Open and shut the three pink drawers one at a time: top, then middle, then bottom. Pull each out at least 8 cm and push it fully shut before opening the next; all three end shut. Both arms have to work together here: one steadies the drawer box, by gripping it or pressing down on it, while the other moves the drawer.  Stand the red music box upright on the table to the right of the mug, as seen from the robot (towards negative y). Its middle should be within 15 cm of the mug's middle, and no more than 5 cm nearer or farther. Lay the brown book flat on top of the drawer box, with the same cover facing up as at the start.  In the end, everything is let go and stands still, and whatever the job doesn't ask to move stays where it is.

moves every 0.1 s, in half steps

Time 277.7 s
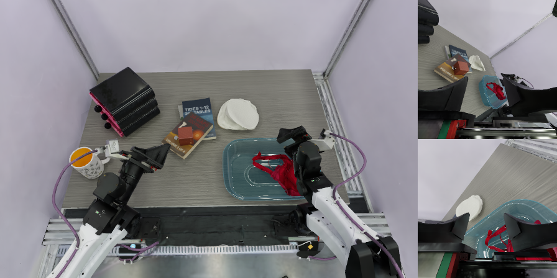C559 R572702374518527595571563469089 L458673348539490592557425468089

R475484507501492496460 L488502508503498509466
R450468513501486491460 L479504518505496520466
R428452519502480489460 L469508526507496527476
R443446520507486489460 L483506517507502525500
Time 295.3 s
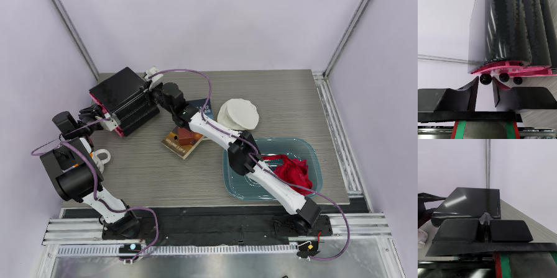C559 R427687422423494564564500577000 L386701405530526592531588464043

R504596499481500477500 L517500517502508493522
R503596497481500477500 L510482518508506497500
R503596497482500479500 L508478518508506499500
R501596497482500479500 L506478517508506499500
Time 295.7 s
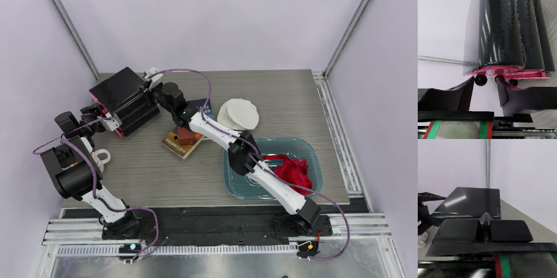C559 R427687422423494564564500577000 L388702406532527591533587463055

R503598497482500479500 L503478514507504502500
R503596497482500479500 L482480496508502504500
R504596499482500479500 L464482481508502504500
R504596499481500477500 L446484468508502506500
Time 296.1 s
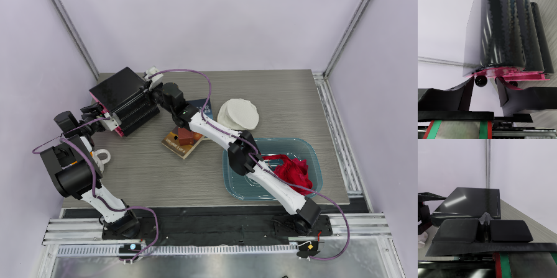C559 R427687422423494564564500577000 L387702406535525590534586463055

R503596497481500477500 L436488461506500506500
R501596496481500477500 L450494467498498494506
R501596497482500479500 L473500478491498480506
R503596497482500479500 L491504486486498467505
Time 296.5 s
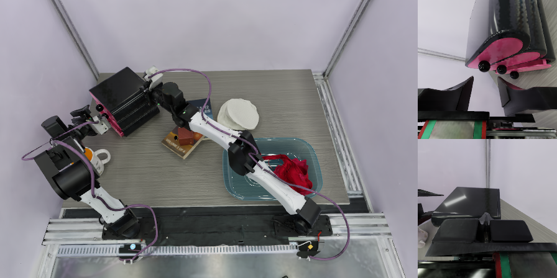C559 R427687422423495564564500577000 L381701402536524590539584462060

R504596499482500479500 L497510486482494460500
R501596497482500479500 L495514487480492454500
R504596499482500479500 L497516486477490453500
R503596497482500479500 L496516489477490451500
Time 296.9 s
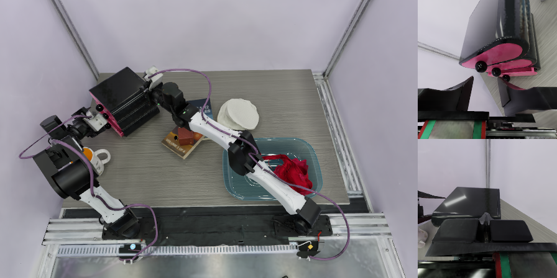C559 R427687422423495564564500577000 L383704401540524589556570456060

R504596499482500479500 L499516490477490451500
R501596497482500479500 L499516492476490449500
R501596497482500479500 L500516494476492449500
R501596497482500479500 L501514497477492451500
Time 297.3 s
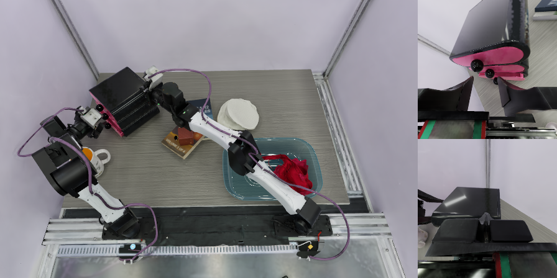C559 R427687422423495564564500577000 L385707401543524587572549451060

R503596497482500479500 L504512499477492451500
R504596499482500479500 L505514507482494466500
R502596499482500479500 L503516514488496479500
R502596499482500479500 L500516517495496491500
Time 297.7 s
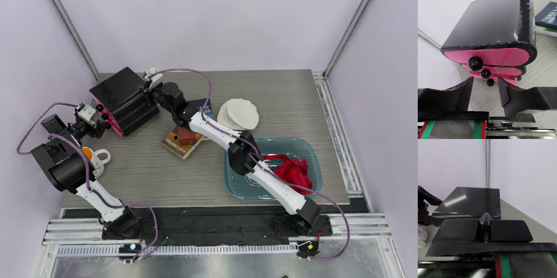C559 R427687422423495564564500577000 L386710402545524586580530449060

R501596497482500479500 L499510515
R501596497485500480500 L493504517
R501596497485500480500 L487498517506496506500
R502596499485500480500 L485502518505496509500
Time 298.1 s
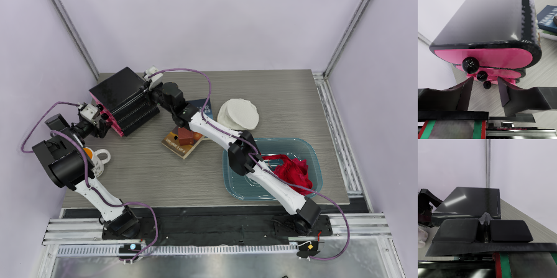C559 R427687422423495564564500577000 L388713403547524585581526448060

R504596499482500479500 L486502520505496509500
R504596499482500479500 L486500522506494511500
R501596497482500479500 L484496520506494511500
R501596497482500479500 L480492515506494511500
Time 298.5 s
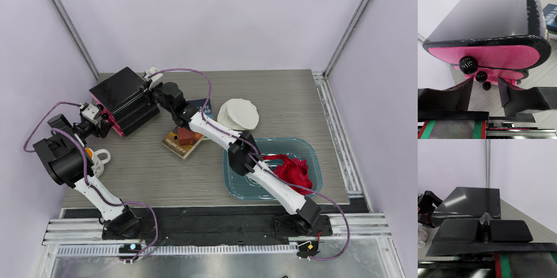C559 R427687422423495564564500577000 L388715404548524585581525447060

R501596497482500479500 L484492514506494511500
R501596497485500480500 L483490512506494511500
R501596497485500480500 L485490512506494511500
R501596497485500480500 L485490512506496511500
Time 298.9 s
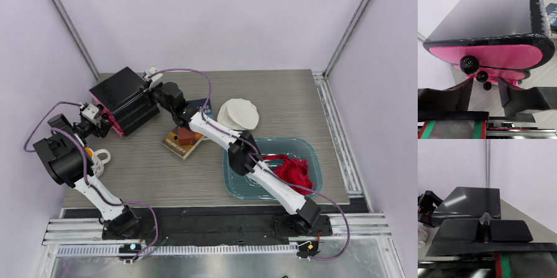C559 R427687423423495564564500577000 L388715405547524585581526448061

R504596499482500479500 L487490511506496511500
R504596499482500479500 L488490508505498509500
R504596499482500479500 L491492505505498507500
R503596497482500479500 L494494502
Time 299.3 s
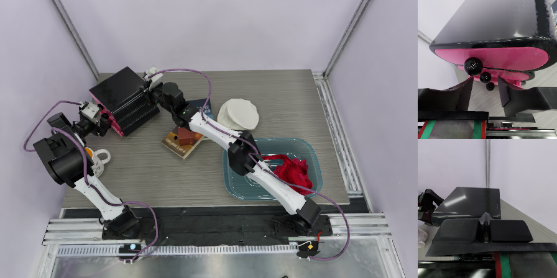C559 R427687423423495564564500577000 L386714406545524586581529450061

R501596497482500479500
R503596497482500479500
R503596497482500479500
R503596497482500479500
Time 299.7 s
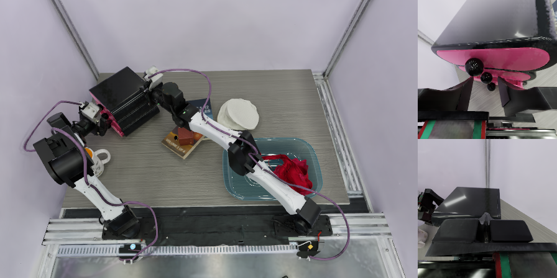C559 R427687423423495564564500577000 L386714406544524586581531450061

R503596497482500479500
R503596497482500479500
R503596497482500479500 L506502500499500498481
R503596497482500479500 L512502504499502498481
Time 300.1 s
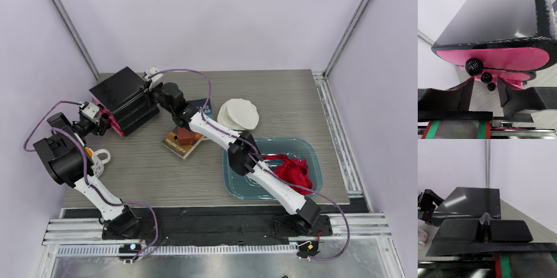C559 R427687423423494564564500577000 L386714406544524586581531450050

R503596497482500479500 L511502502499502498464
R503596497482500479500 L510502503499502498477
R503596497481500477500 L504502501499500498484
R503596497481500477500 L506504500499500496491
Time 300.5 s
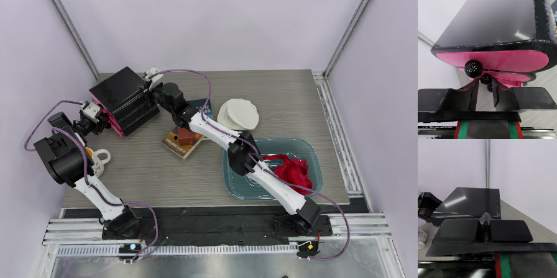C559 R427687423423494564564500577000 L387713407544524586581532450030

R503596497481500477500 L506504500499500496491
R503596497481500477500 L506504500499500496491
R504596499481500477500 L497504491496498501490
R503596497481500477500 L487504481493494505490
R503596497481500477500 L477504472490490508490
R503596497481500477500 L468506463487488511490
